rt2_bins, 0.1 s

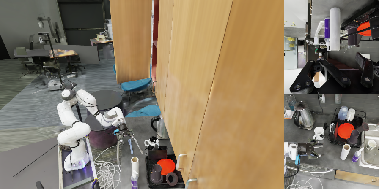R 373 -246 214, -3 -94 -35, 100 -4 2, 76. Camera 81 -1112 1205, 37 77 -51, 90 -43 0

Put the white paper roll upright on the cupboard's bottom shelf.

0 127 119 121 128 128 126 37
